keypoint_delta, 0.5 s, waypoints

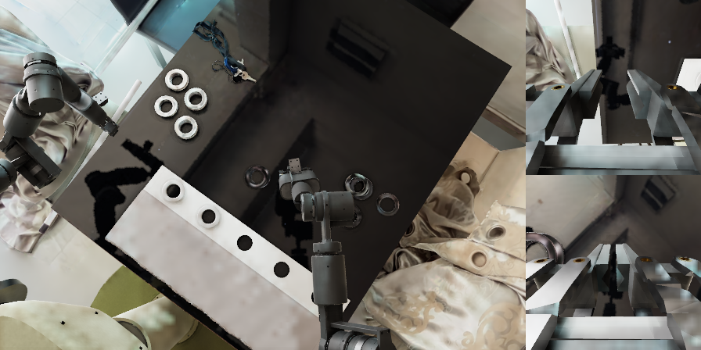R 88 1162 242, -1 91 42, 98 -7 16, 6. L -425 1089 347, 2 100 -6, 82 -4 -57, 29. Camera 1202, 0 98 19, 100 0 0

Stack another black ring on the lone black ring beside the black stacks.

R436498499478504477467508484 L500500500504500497496500503
